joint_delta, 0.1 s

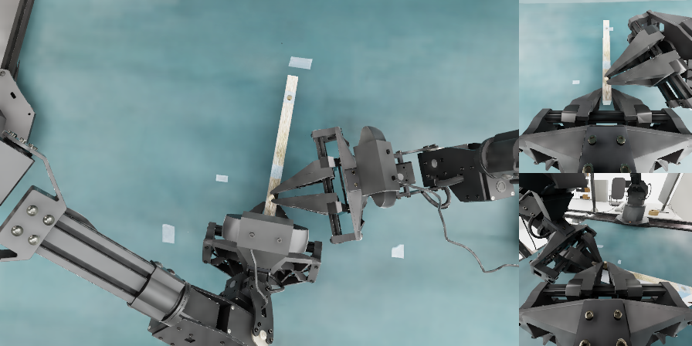R joints -8 24 48 -29 -62 8, -26 -12 69, -31 93 -21, 95 32 1, 6. L joints -23 44 -14 -134 -87 52, -44 -3 36, 79 0 -61, -1 -100 -1, 15. Camera -120 -5 703, 19 4 -98, 17 -99 -1

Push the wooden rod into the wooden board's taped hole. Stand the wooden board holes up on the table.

R501478501503493497494 L503502502490507503485
